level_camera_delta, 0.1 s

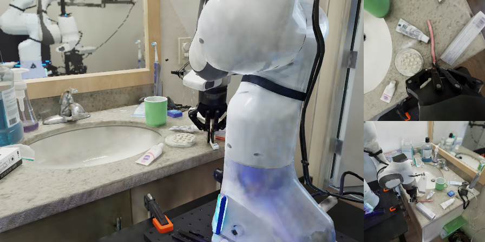R 80 311 825, -1 99 17, 100 1 3, 6. Camera 327, 0 30 95, 100 0 0

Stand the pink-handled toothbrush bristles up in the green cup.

R500500500500500500494
